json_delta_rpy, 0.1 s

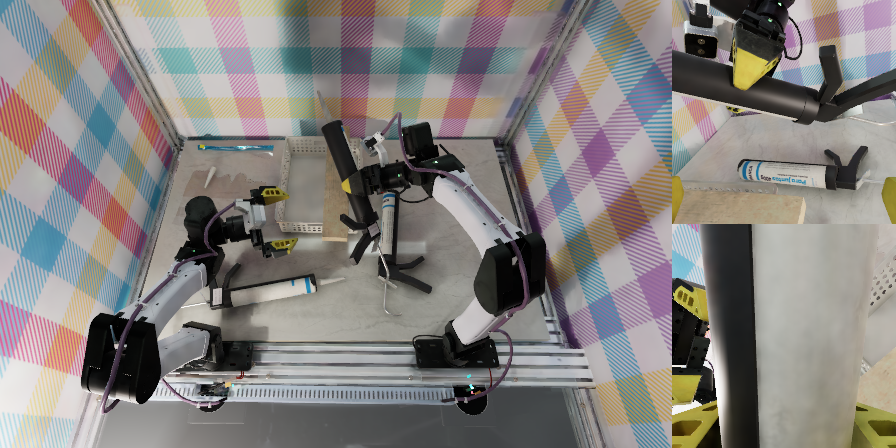R 335 -45 282, 11 90 -42, 65 -38 -66, 49. L 248 97 273, 23 -97 -3, -95 -22 -24, 100. Camera -189 -9 980, 51 0 -86, -1 -100 -1

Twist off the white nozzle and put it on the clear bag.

{"right": {"position": {"x": 5.5, "y": -5.1, "z": -0.3}, "rotation": {"roll": -2.4, "pitch": -3.0, "yaw": 1.3}, "grip": 0.06}, "left": {"position": {"x": 7.8, "y": 2.9, "z": -2.0}, "rotation": {"roll": 0.7, "pitch": -2.4, "yaw": 0.2}, "grip": 0.99}}
